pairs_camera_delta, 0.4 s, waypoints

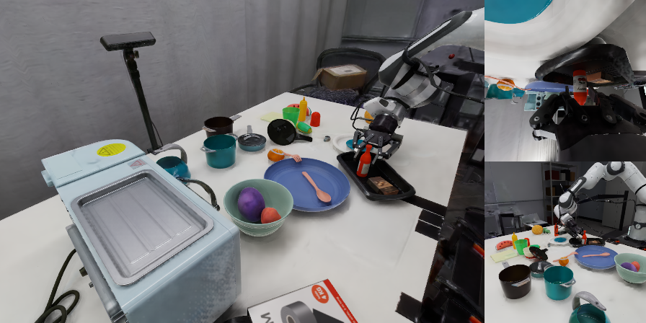R 391 -3 809, -55 79 -25, 74 34 -57, 51. Camera 492, -2 -84 -54

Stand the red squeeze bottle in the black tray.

position x=+31 y=-111 z=+27 rotation rx=+13.7 ry=+6.5 rz=-10.6 grip=+1
